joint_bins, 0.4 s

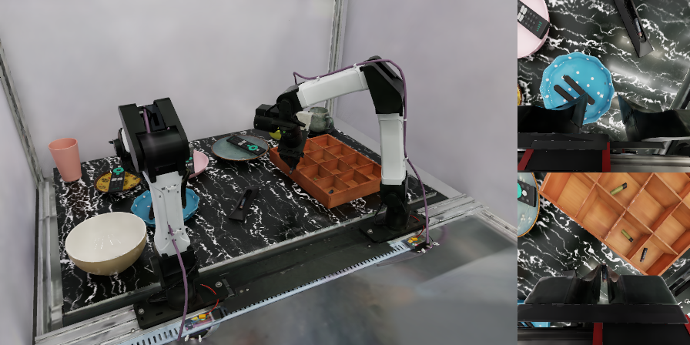R joints 41 101 77 -64 37 89, 293 -146 103, 42 -44 -80, -74 -67 -2, 9. L joints 2 87 53 -38 42 63, 298 226 82, 25 -66 -70, -93 -37 2, 62. Camera -633 421 705, 78 -37 -51, -44 -90 0

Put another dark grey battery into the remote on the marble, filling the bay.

146 163 171 108 137 143 0 128 128 128 128 128 128 188
